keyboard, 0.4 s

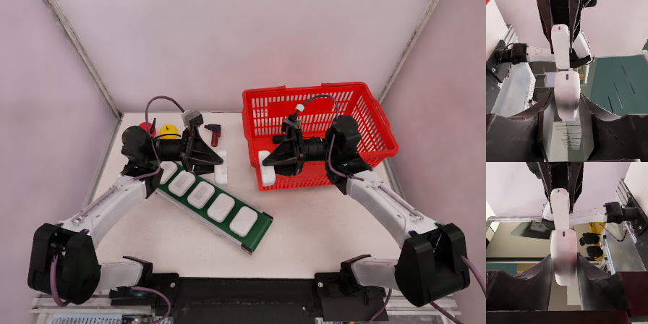R 46 533 357, -100 1 -4, 1 100 2, 27. L -69 524 364, 100 -2 1, -2 -100 -5, 27. Camera 872, -2 83 56, 100 2 0

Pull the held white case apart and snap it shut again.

R> a14 r1 x27 L> d14 w1 x27
